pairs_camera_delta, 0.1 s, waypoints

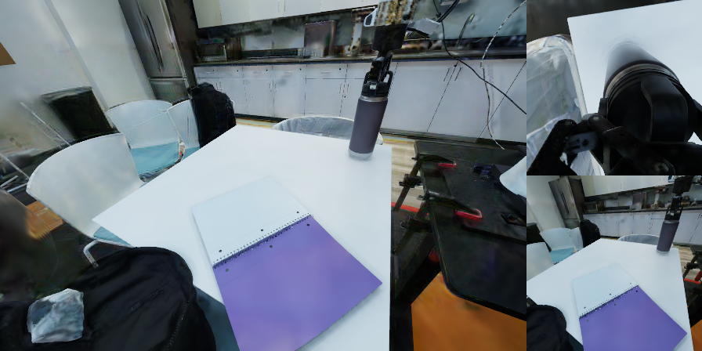R 354 -263 611, 8 80 59, -60 51 -61, 77. Camera 400, -7 -81 -59

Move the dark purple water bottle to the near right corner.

position x=-1 y=+11 z=+3 rotation rx=-0.2 ry=+0.3 rz=+0.5 grip=-40
